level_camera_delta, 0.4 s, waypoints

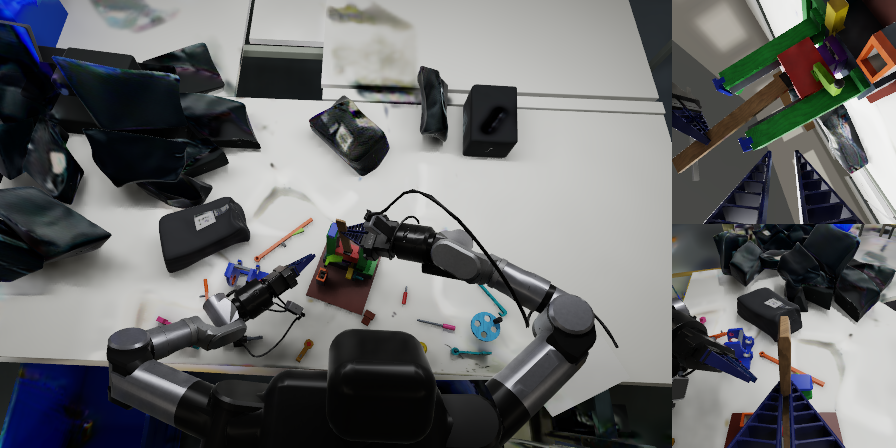R 40 1014 392, -87 38 32, 34 0 94, 8. L -50 1123 355, 80 11 59, -36 88 31, 24. Camera 1298, 2 93 38, 100 -2 0

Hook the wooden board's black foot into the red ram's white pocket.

R507500499503500506492 L500500500500500500501
